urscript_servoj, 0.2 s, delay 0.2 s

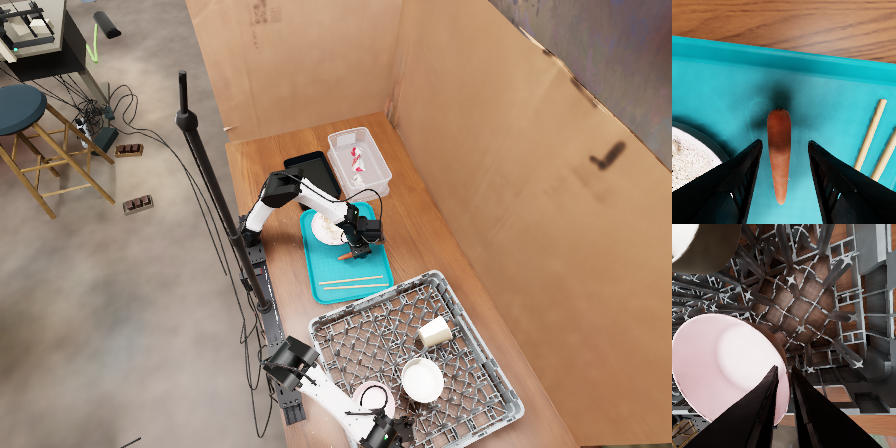R joints -55 100 77 -69 -15 -44, 214 -481 133, 20 15 -97, -17 -97 -19, 12. L joints -25 117 77 -38 -6 -24, 382 80 38, 22 -2 -98, -3 -100 1, 50. Camera 91 -505 1277, 16 50 -85, 95 -31 0
servoj([-0.9576, 1.7519, 1.3435, -1.2088, -0.2624, -0.7646]) # right
rq_move(221) # right
servoj([-0.4424, 2.0378, 1.3445, -0.6620, -0.0962, -0.4210]) # left
rq_move(113) # left

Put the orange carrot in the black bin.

servoj([-0.9425, 1.6908, 1.5016, -1.3617, -0.2377, -0.7563]) # right
rq_move(178) # right
servoj([-0.4400, 2.0620, 1.3013, -0.6188, -0.1058, -0.4294]) # left
rq_move(255) # left
